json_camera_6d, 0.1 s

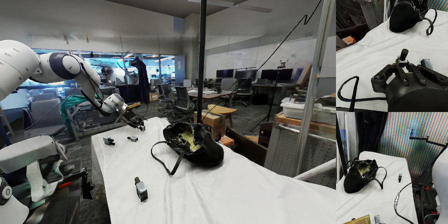R -197 122 911, 72 68 -12, -42 29 -86, 28. Camera 435, -4 -95 -30
{"arm": {"position": [-0.197, 0.122, 0.911], "rotation": [0.549, -0.672, -0.497, -0.420, 0.292, -0.859], "gripper": 0.028}}

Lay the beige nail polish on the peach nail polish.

{"arm": {"position": [-0.201, 0.092, 0.882], "rotation": [0.764, -0.391, -0.514, -0.422, 0.300, -0.856], "gripper": 0.000}}
